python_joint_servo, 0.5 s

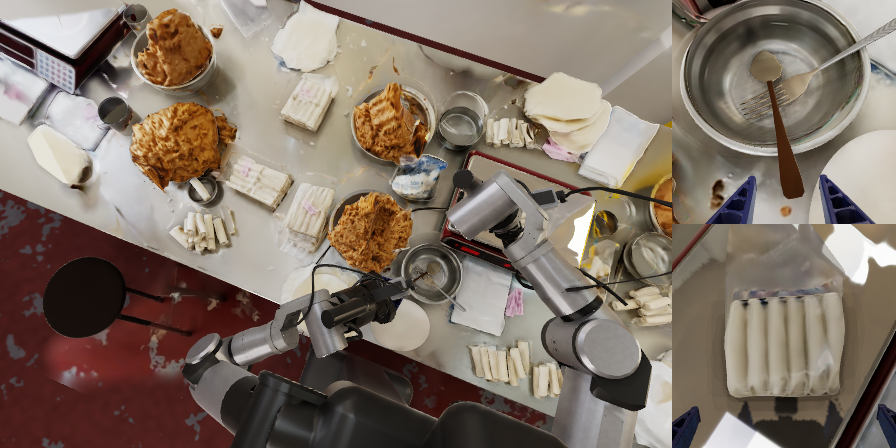R joints -103 -22 78 -55 -65 98 23, 528 -122 186, 34 -52 -78, -84 -54 -1, 103. L joints 3 38 -23 -148 32 68 89, 281 56 90, 48 -57 -66, -75 -66 3, 38. Camera 197 198 992, 20 8 -98, 36 -93 0
right.servo_j([-1.803, -0.385, 1.370, -0.959, -1.128, 1.714, 0.405])
right.gripper.move(0.103)
left.servo_j([0.046, 0.660, -0.400, -2.578, 0.552, 1.195, 1.552])
left.gripper.move(0.038)

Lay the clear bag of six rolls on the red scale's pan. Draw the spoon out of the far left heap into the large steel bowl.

left.servo_j([-0.130, 0.844, -0.194, -2.536, 0.982, 1.208, 1.647])
left.gripper.move(0.060)
